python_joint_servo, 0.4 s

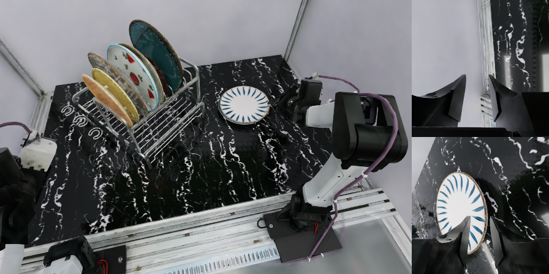R joints -18 94 39 22 -12 39, 410 -375 73, 85 -6 -53, -43 -66 -62, 28. L joints 7 31 40 -43 -20 40, 186 412 200, 72 43 -54, -7 -74 -67, 36. Camera -120 2 716, 56 -11 -82, -20 -98 0
right.servo_j([-0.309, 1.639, 0.683, 0.390, -0.214, 0.688])
right.gripper.move(0.028)
left.servo_j([0.127, 0.542, 0.690, -0.754, -0.341, 0.703])
left.gripper.move(0.036)

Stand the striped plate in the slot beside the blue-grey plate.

right.servo_j([-0.305, 1.643, 0.679, 0.373, -0.206, 0.684])
